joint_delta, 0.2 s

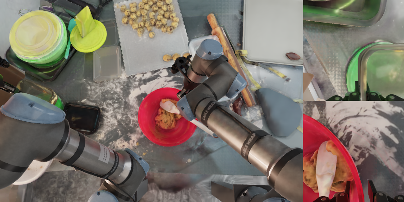R joints -52 -107 -112 -53 108 -7, 435 1 71, -22 22 -95, 67 -67 -31, 30. L joints -31 -118 -84 -78 88 79, 437 735 120, -6 -16 -99, -34 -92 17, 9. Camera 145 55 1013, 28 9 -96, 3 -100 -8

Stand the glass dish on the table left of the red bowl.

R499500501498500499506 L500499499502500500491
